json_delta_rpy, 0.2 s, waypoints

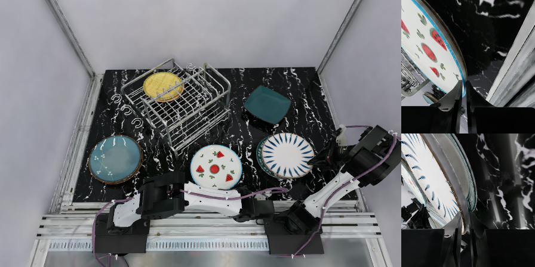R 226 -414 60, 28 64 -71, -30 -64 -70, 6. L 114 -58 45, 61 4 -79, -79 -8 -61, 4. Camera -169 11 963, 50 1 -86, 0 -100 -1

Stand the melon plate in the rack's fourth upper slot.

{"right": {"position": {"x": 6.8, "y": 8.2, "z": 17.6}, "rotation": {"roll": 4.4, "pitch": -2.0, "yaw": -4.0}, "grip": 0.00}, "left": {"position": {"x": -6.3, "y": -5.0, "z": 5.6}, "rotation": {"roll": -1.7, "pitch": 1.1, "yaw": -0.8}, "grip": 0.00}}
